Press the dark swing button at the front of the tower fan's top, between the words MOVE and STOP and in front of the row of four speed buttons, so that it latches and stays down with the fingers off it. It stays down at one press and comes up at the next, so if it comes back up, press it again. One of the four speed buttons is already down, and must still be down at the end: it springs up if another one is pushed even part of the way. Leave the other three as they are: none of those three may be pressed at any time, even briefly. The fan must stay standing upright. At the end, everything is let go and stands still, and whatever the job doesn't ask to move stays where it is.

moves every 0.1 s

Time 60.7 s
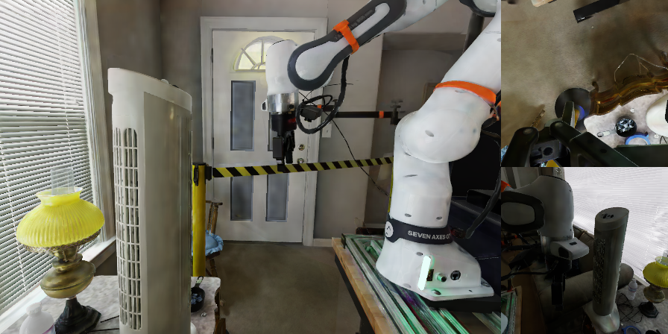C509 R526531431508599511460513409083e622424374

R495486497500497501460
R490471494499494503460
R482451490498490505460
R477435485498488506460
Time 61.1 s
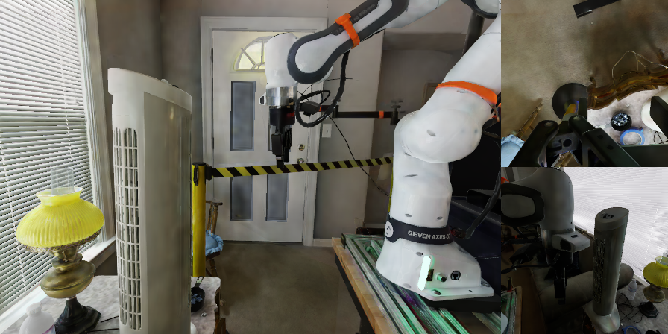C509 R523525430505599511464512407055e624425374

R473427481497486507460
R471425479496486507460
R468428477496485507460
R466431476496485506468
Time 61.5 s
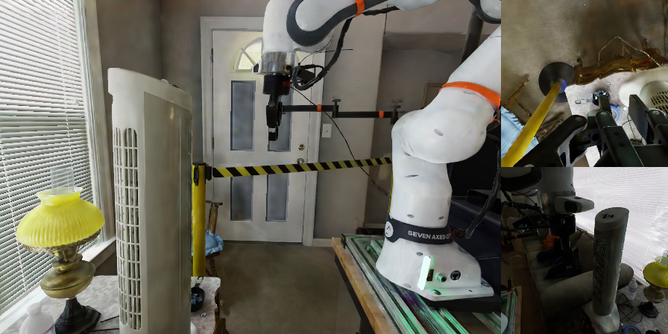C509 R515507426497599510474509404022e629427375

R463434475496485506478
R460436473496485505487
R456440472496484505500
R452443472497484505500
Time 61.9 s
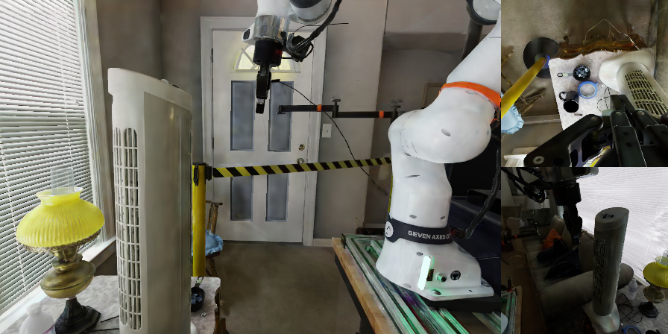C509 R503486417486599506489505401000e627426378

R447448471497484504500
R445451470497485504500
R447459471496486503500
R450466473497487502500
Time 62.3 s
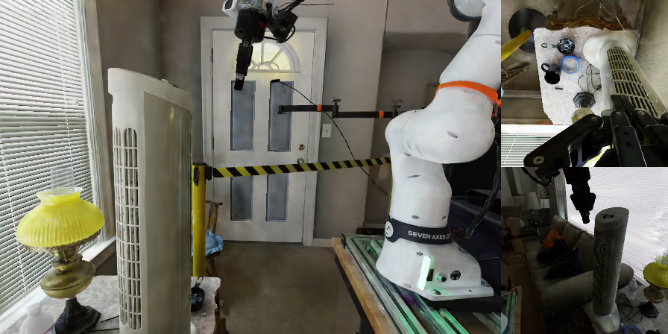C509 R489473409479598503502503400000e620423381

R454471476497488502500
R455475476497489502500
R454477475497489503500
R454478475497489503500
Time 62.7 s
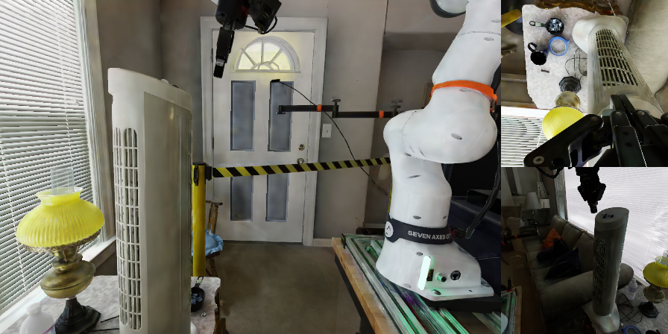C509 R477467402476597498512501401000e611421382

R454481476498489503500
R457484478498490503500
R461487481498491503500
R468489486498493503500
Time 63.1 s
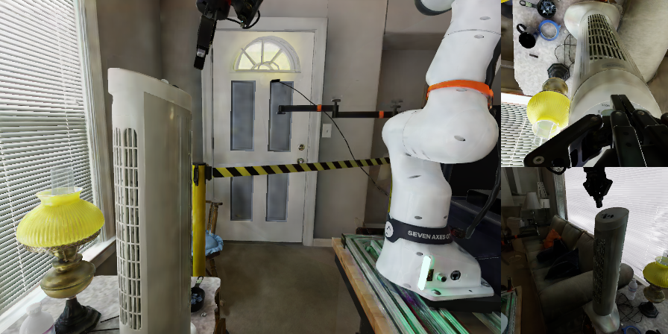C509 R468464396474596496519501402000e604420383

R473490489499494503500
R476491490499495503500
R479491490499495503500
R481492490498496503500
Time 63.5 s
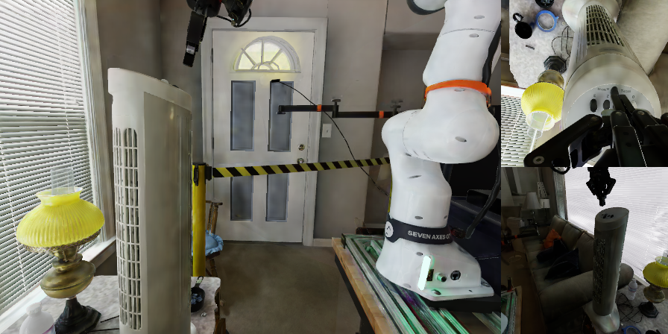C509 R463463393472596494523501403000e599420383

R482493491498496502500
R483493492499496502500
R483493492499496502500
R483493492499496502500
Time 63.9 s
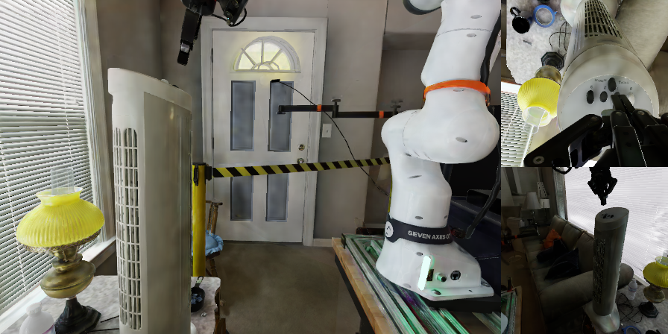C509 R460463392472596493525501403000e597420383

R486494493499497502500
R488494495499497502500
R490494496499498502500
R492494497499498502500
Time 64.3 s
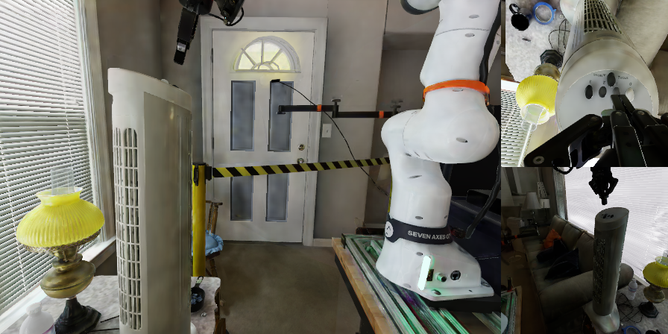C509 R458463391472596493526501403000e596420383

R493494497499498502500
R493495497499498502500
R494495497
R495497498
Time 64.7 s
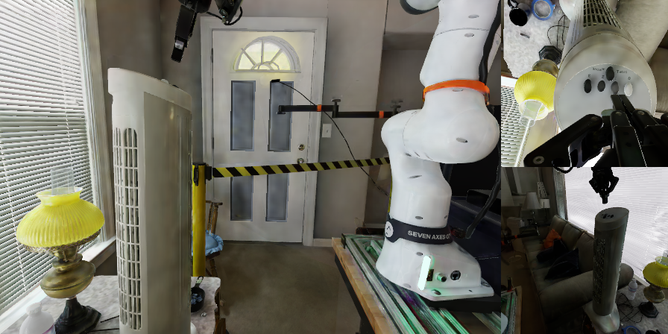C509 R457461391470595492527500404000e595420383

R497499499
hold
hold
hold
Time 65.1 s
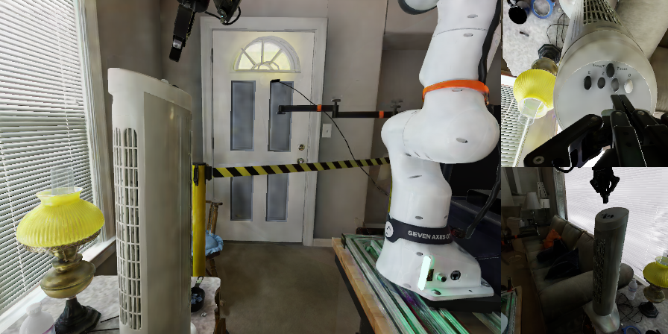C509 R456461390470595492528500404000e594420383

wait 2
R504510501500504500500
R507520501500509500500
R508531501500510500500
R510538501500511499500
R511534502501508499500
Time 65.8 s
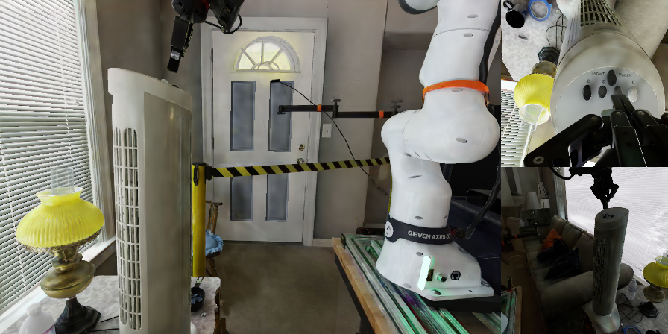C509 R455469390470595492522499403000e595420383

R512528503501506500500
R512520505502505500500
R512516505502504500500
R512513505502504500500
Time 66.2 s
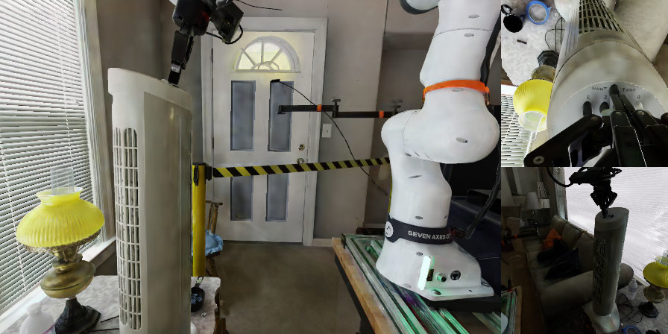C509 R455474389470595492521498402000e595420383

R512512505502504500500
R512514505502504500500
R512515505502504499500
R512515505502504499500
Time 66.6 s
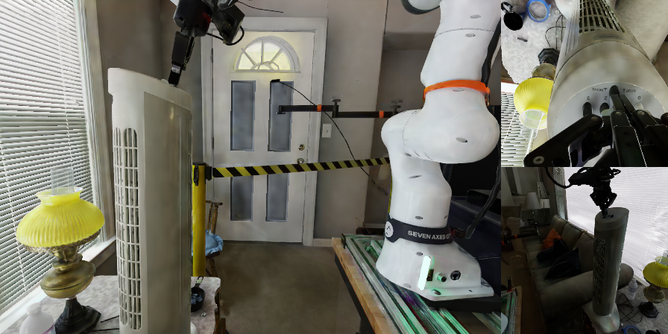C509 R455474389468595492520499402000e596420383

R512515505502503498500
R511515505502503498500
R511515505502503498500
R511515504502503498500
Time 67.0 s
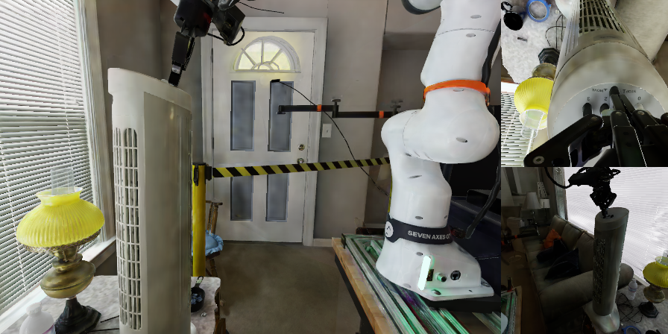C509 R456474389468594492520499402000e597420383

R511515504502503498500
R511509505502503498500
R510502504502503498500
R509487504502503498500
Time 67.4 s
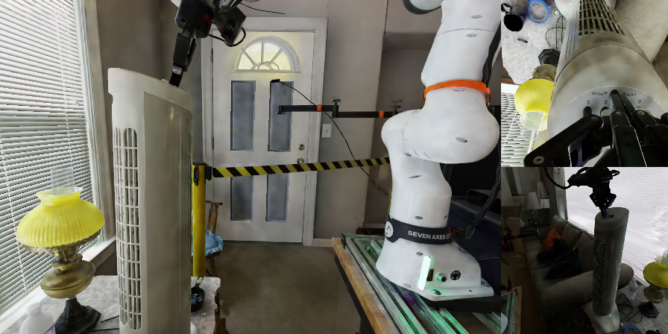C509 R456475390468595492519499402000e597420383

R509473504502503498500
R509460504502502498500
R507452505502502498500
R506462505502502498500
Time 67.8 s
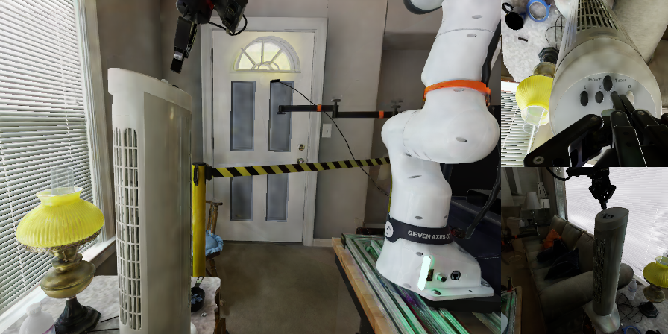C509 R457466389468594492520498402000e597420383

R505476506502503498500
R504489506502503498500
R503496506502503498500
R503498506502503498500
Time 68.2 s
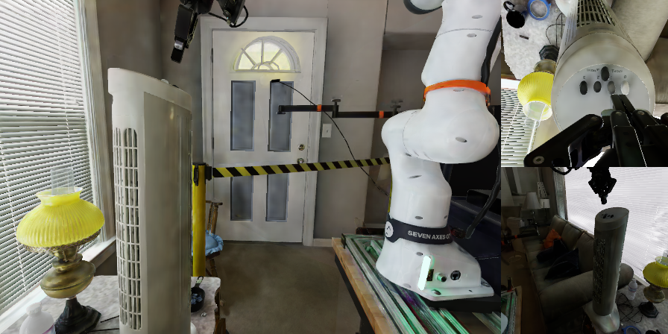C509 R458462389468594492519498402000e597420383

R503498506502502498500
R502497505502502498500
R501497503
R500498501
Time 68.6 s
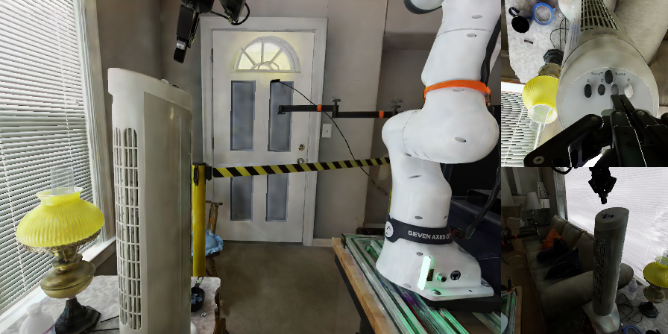C509 R459462391469595494517500402000e597420383

hold
hold
hold
hold
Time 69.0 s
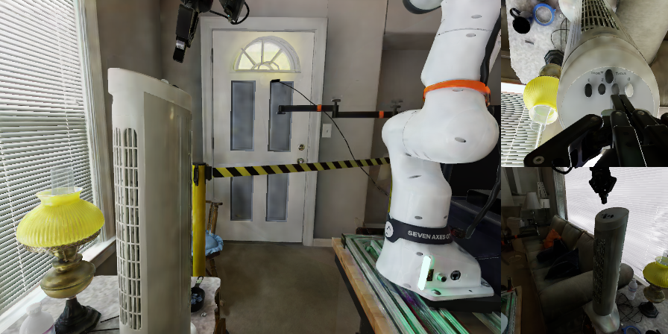C509 R458462391470595495517500401000e597420382

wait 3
R500509500
R500519500
R500529500
R500534500
R499529500
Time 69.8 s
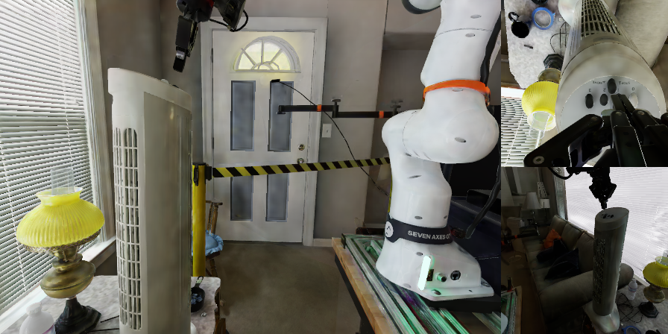C509 R458468391472596495517499401000e596420382

R500524500
R501520499
R501514499
R501513499
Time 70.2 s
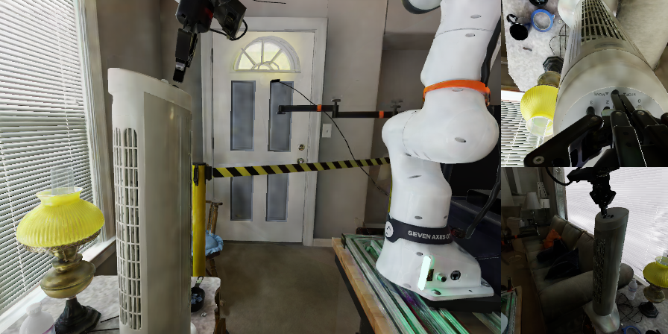C509 R458473391472596495517499401000e596420382

R502512499
R502510500
R502511500
R502511500
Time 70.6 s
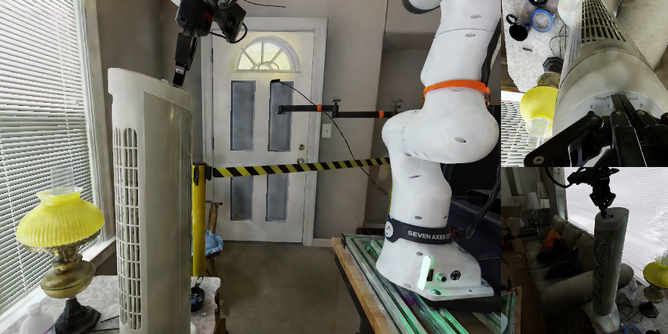C509 R458475391472596495516499401000e596420382

R502513499
R502514499
R502515499
R502514499
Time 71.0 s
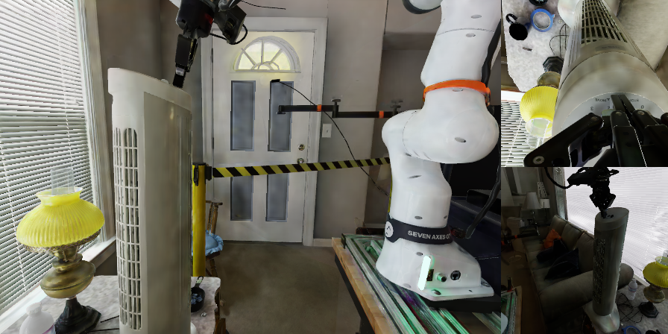C509 R458476391471596495516499401000e597420382

R502513499
R502512499
R502512499
R503512499
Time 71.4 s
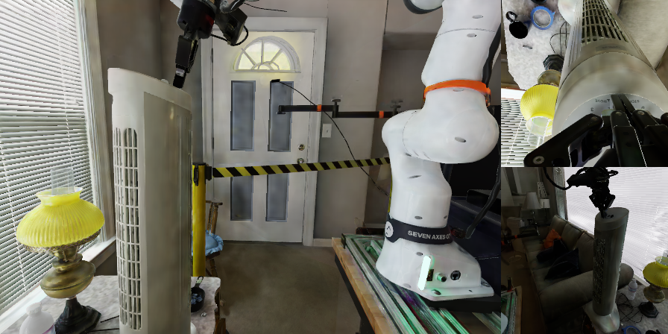C509 R458476391470595495516500401000e598420382

R503512499
R503512499
R503512499
R503512499
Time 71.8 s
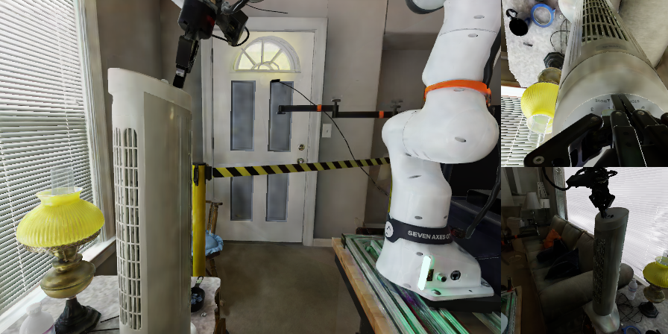C509 R458476391468595495516500401000e598420382

R503512499
R503512499
R503512499
R503512499
R503512499
R504510499
R505509499500498497500
R505495499500498497500
R505481499500498497500
R505468499500498497500
R503456499
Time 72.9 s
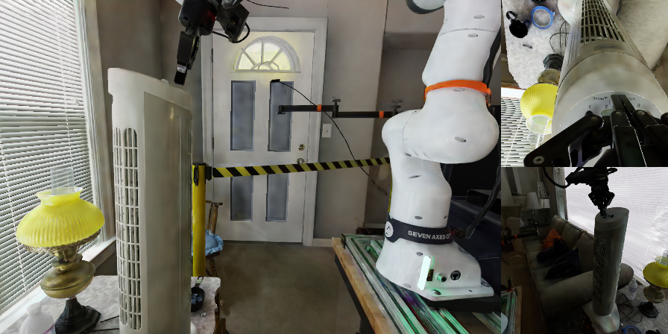C509 R459473390470595495517500401000e598420382

R501462500
R500474501
R500486501
R500493501
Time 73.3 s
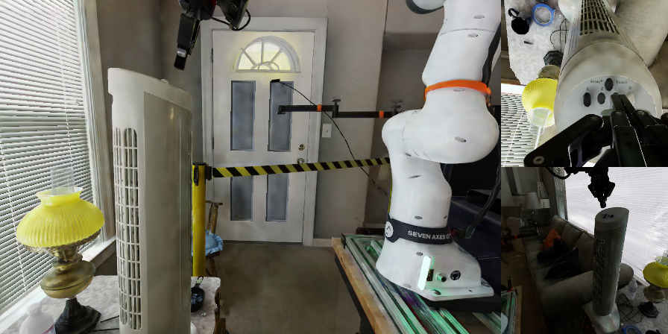C509 R459466390469595495517500401000e598420382

R500495501
R499494501
R499494501
R499495501
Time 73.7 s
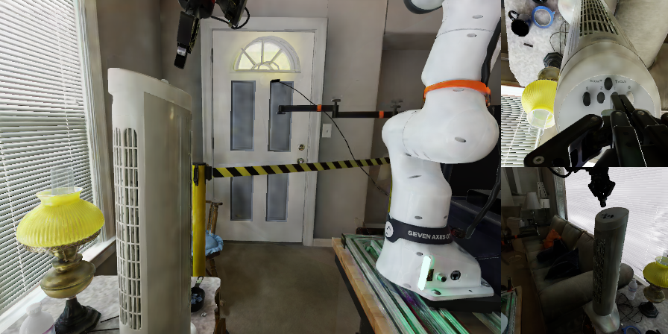C509 R459465390471595494517500402000e597420382

R499498501
hold
hold
hold
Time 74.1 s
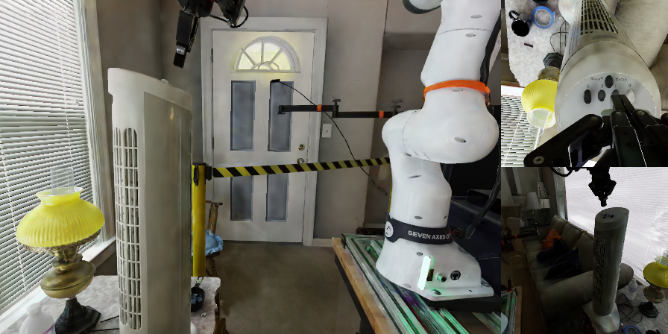C509 R459465390471596495518500402000e596420382

hold
hold
hold
R506490501500500500540
R510481502500500500540
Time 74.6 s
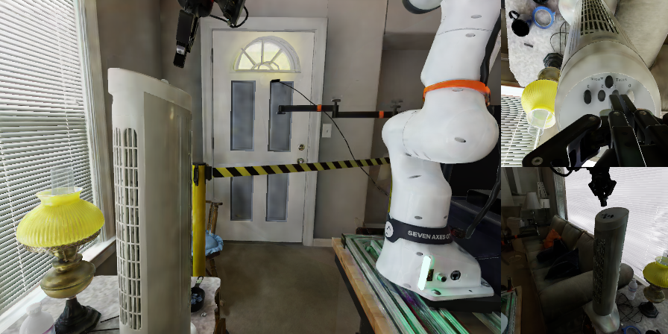C509 R459464390471596495518500402007e597420382

R515469503500500501540
R519460503500500501540
R518463503500500501540
R516469502500500501540
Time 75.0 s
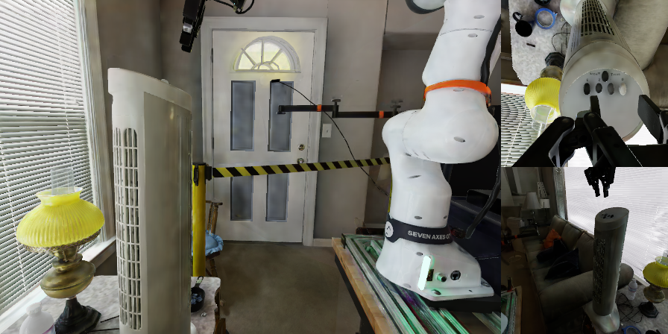C509 R463454391471596495518500402044e599420382

R510482502500500500540
R506492501500500500535
R503498501500500500526
R501500501500500500517
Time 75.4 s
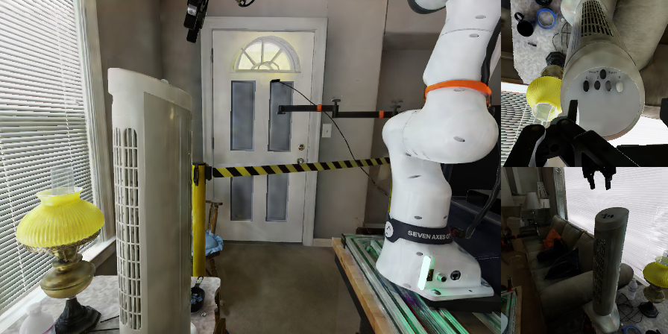C509 R465451391471595495518500402080e600420382

R501500501500500500507
hold
hold
hold
hold
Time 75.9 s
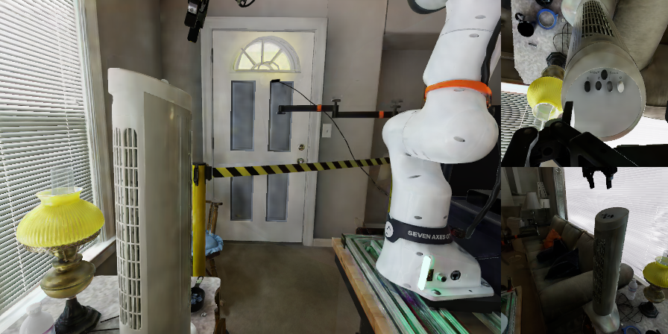C509 R465451392471596495518500402083e600420382

hold
hold
hold
hold
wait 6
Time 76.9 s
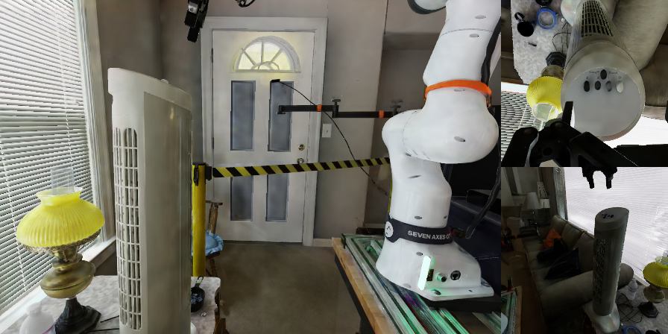C509 R465451392471595495518500402083e600420382

hold
hold
hold
hold
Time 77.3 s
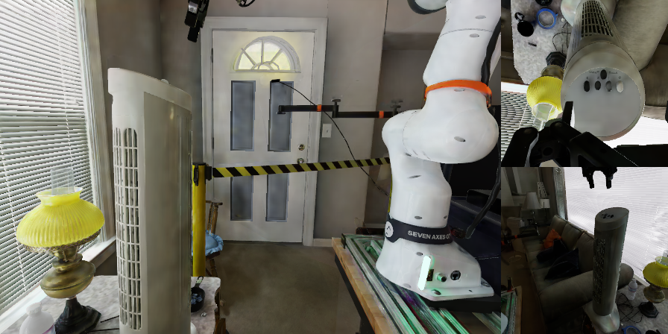C509 R465451392471595495518500402083e600420382

done
